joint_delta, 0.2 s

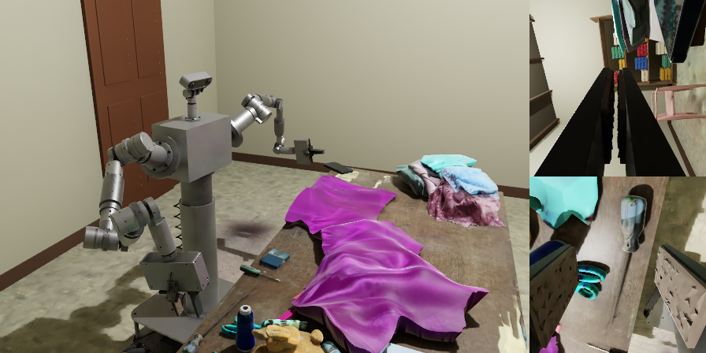R joints 125 -55 -45 -62 33 123 52, 583 -713 129, 14 18 -97, -96 -21 -18, 48. L joints 124 43 -25 -47 88 111 -116, 208 896 63, 99 2 12, 12 11 -99, 2. Torso joints 114. Base. Camera 1260 -1455 846, -49 80 -34, 85 52 0

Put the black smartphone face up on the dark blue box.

R500500500500500500500499 L445510574578567512441501 B500500500
